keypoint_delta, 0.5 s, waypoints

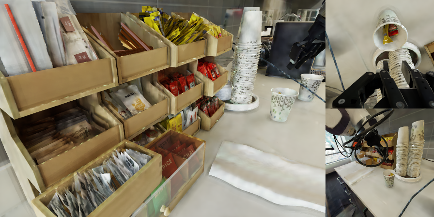R 452 162 686, -18 88 44, -93 0 -38, 30. Camera 375, -1 42 91, 100 2 0

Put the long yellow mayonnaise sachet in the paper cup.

R499503506504500500496500497
